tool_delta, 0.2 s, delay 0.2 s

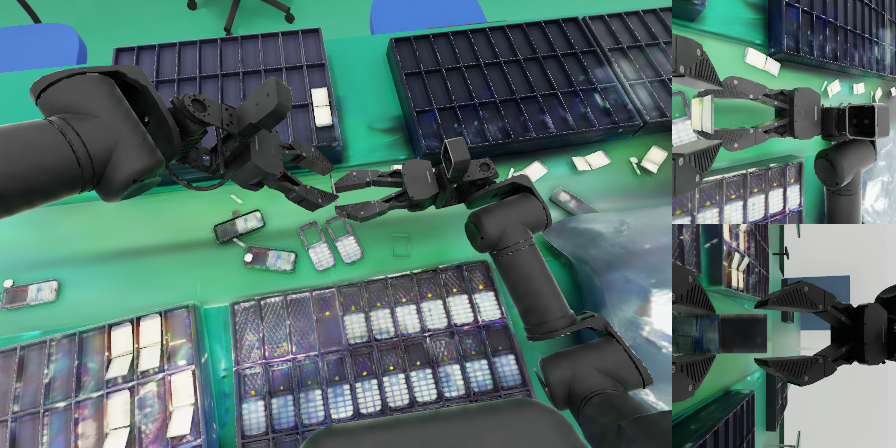R 6 609 307, -99 9 -15, -15 0 99, 37. L -14 546 303, 68 73 10, 14 0 -99, 50. Camera 782, 0 92 39, 100 0 0

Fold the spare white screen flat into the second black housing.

R500500500500500500489 L500500494500500500502
